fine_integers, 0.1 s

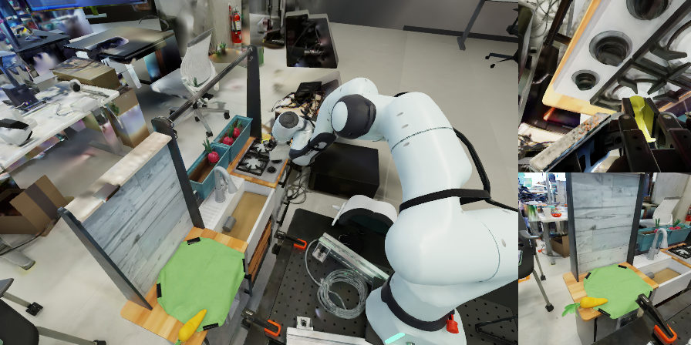R 559 -598 127, 32 -48 -82, 84 55 0, 13. Camera 218 343 911, 30 -66 -69, -91 -41 0
55921,-59760,12692,12198,22650,-3896,1289

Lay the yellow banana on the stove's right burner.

57905,-62468,11174,11869,22603,-3926,39
